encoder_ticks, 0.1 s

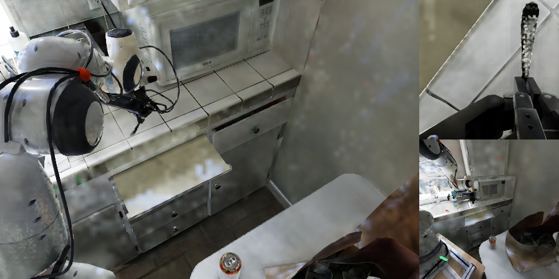R joints 16 19 1 -113 -1 132 16, 583 186 50, 0 1 -100, -3 100 1, 5. Camera -29 -332 880, 58 24 -78, 39 -92 0
2233,2270,2065,767,2034,3554,2230,5

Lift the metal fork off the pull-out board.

2242,2320,2060,803,2025,3563,2263,0
